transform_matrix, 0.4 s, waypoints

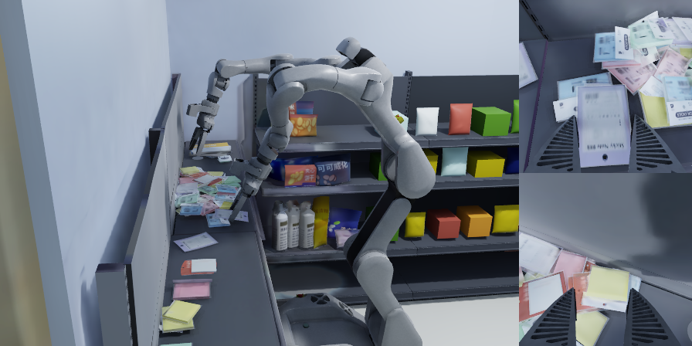R 624 -396 126, 35 13 -93, 35 -94 0, 88. L 471 78 17, 48 -3 -88, -9 -100 -1, 93. Camera 530 1853 827, -9 -94 -34, -100 9 0
right matrix: 0.868 0.353 0.350 0.624 0.328 -0.936 0.131 -0.396 0.374 0.001 -0.927 0.126; gripper: 0.088
left matrix: 0.873 -0.088 0.481 0.471 -0.083 -0.996 -0.031 0.078 0.482 -0.012 -0.876 0.017; gripper: 0.093

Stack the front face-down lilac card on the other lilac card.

right matrix: 0.868 0.351 0.351 0.624 0.326 -0.936 0.130 -0.396 0.374 0.001 -0.927 0.126
left matrix: 0.869 -0.087 0.486 0.472 -0.083 -0.996 -0.030 0.077 0.487 -0.014 -0.873 0.019; gripper: 0.079
